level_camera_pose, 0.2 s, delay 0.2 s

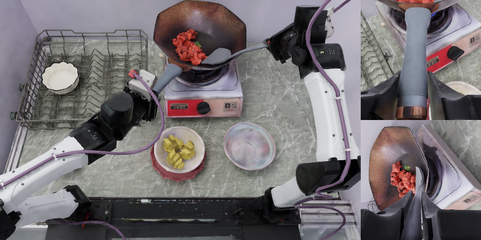R 282 596 593, 5 56 83, 59 66 -47, 12. L -53 697 466, 46 22 86, 88 1 -47, 35. Camera 956, 4 87 48, 100 -4 0
R570649398505556583559566453012 L487674366546522586588501453035

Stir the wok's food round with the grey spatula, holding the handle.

R570646406507529596569568475000 L487672367546519587588501453000
